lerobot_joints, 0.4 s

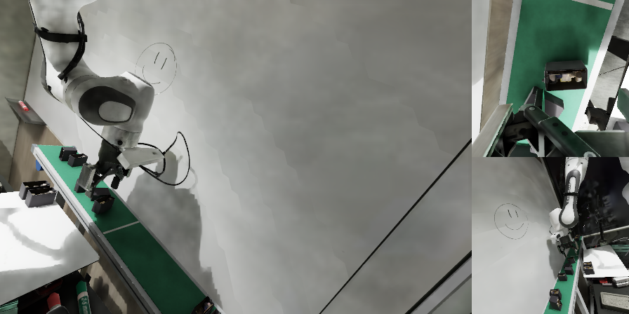R joints 1 4 3 -150 0 154 -97, 437 27 116, 1 0 -100, -98 -18 -1, 77. Camera 92 -425 511, 91 34 -23, 41 -79 45
{"j1.pos": 0.9, "j2.pos": 4.1, "j3.pos": 2.5, "j4.pos": -149.9, "j5.pos": 0.1, "j6.pos": 154.4, "j7.pos": -97.1, "grip.pos": 86}

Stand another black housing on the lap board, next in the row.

{"j1.pos": 0.1, "j2.pos": 9.5, "j3.pos": 2.3, "j4.pos": -146.4, "j5.pos": -0.5, "j6.pos": 155.0, "j7.pos": -100.5, "grip.pos": 86}
